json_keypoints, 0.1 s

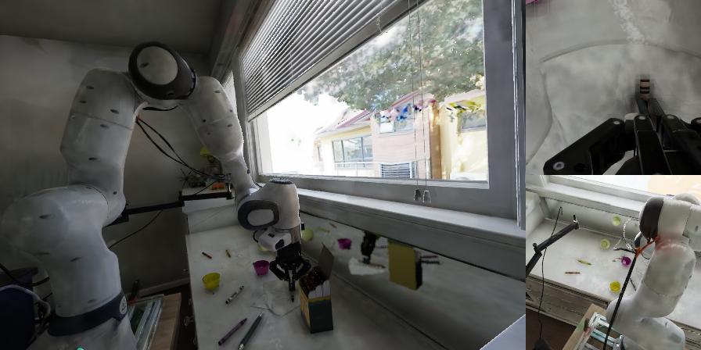R 488 85 19, 6 15 -99, 94 -35 1, 7. Camera 267 -531 415, 25 97 -6, 96 -26 -9
{"arm": {"points": [480.8, 67.1, 137.2, 475.2, 89.6, 18.7, 500.9, 80.0, 18.8]}}

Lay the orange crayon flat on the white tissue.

{"arm": {"points": [485.1, 69.7, 139.8, 482.7, 92.9, 21.6, 501.5, 86.0, 21.6]}}
